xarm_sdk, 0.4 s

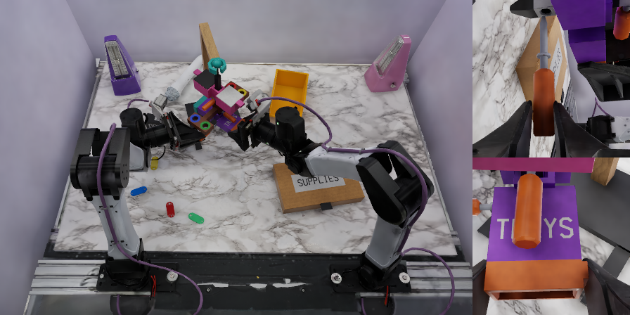R 391 45 133, 61 76 -21, 78 -63 0, 55. L 377 155 105, 42 -90 -11, -15 -19 97, 13. Camera -175 60 936, 50 -1 -87, 0 -100 1
right.set_servo_cartesian([390.7, 44.9, 133.2, -178.7, -78.0, 49.9])
right.set_gripper_position(556)
left.set_servo_cartesian([377.4, 154.8, 104.8, 96.3, -12.4, 23.8])
left.set_gripper_position(126)

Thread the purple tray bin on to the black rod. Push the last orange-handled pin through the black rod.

right.set_servo_cartesian([390.4, 44.7, 130.9, -178.6, -77.8, 49.5])
right.set_gripper_position(430)
left.set_servo_cartesian([385.4, 148.9, 105.8, 96.2, -12.8, 23.8])
left.set_gripper_position(0)
